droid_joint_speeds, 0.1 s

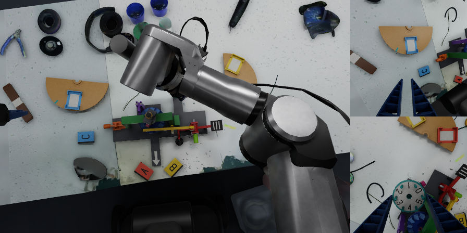R joints -78 -26 63 -67 -57 94 28, 456 -85 157, 12 -21 -97, -87 -49 0, 63. L joints -46 81 -51 -77 -67 -61 -72, 414 364 177, 20 -36 -91, -28 -91 30, 15. Camera 241 -57 859, 17 -2 -99, -11 -99 0

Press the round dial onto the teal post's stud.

[0.00, 0.01, 0.01, 0.02, 0.00, -0.01, 0.00, 0.50, 0.00, 0.00, 0.00, 0.00, 0.00, 0.00, 0.00, 0.85]
